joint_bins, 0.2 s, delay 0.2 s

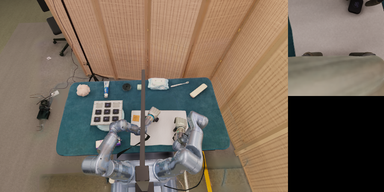R joints 63 -89 -15 -118 -5 100 -12, 337 -251 83, 12 46 -88, 97 -25 0, 56, tips -21 88 126, -35 132 145, -32 80 87, -47 77 77, -62 78 66. L joints -97 -118 -6 -53 0 42 50, 439 -111 32, -8 -15 -99, 83 -56 2, 49, tips 1 86 125, 17 130 143, 24 77 98, 36 78 78, 52 78 69. Camera -129 -8 1287, 53 -1 -85, -3 -100 -1

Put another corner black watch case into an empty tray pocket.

128 128 128 128 128 128 128 150 128 128 128 128 128 128 128 128 128 128 128 128 128 128 128 129 123 129 136 130 125 127 146 128 128 128 128 128 128 128 128 128 128 128 128 128 128 128
